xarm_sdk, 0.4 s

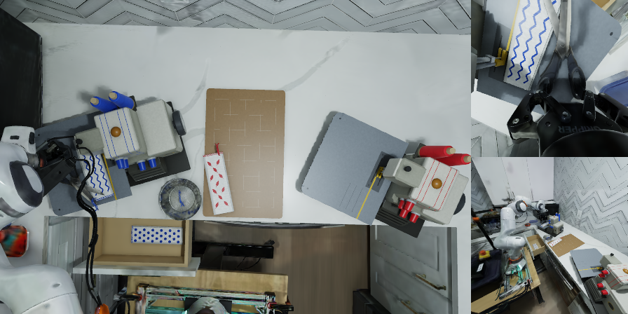R 516 476 100, 1 1 -100, -73 68 0, 73. Camera 536 -60 1147, 3 0 -100, 7 -100 0
arm.set_servo_cartesian([516.0, 475.6, 100.4, -180.0, 1.1, -133.2])
arm.set_gripper_position(701)

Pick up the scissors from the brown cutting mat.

arm.set_servo_cartesian([506.7, 464.3, 99.4, -180.0, -0.1, -133.7])
arm.set_gripper_position(705)
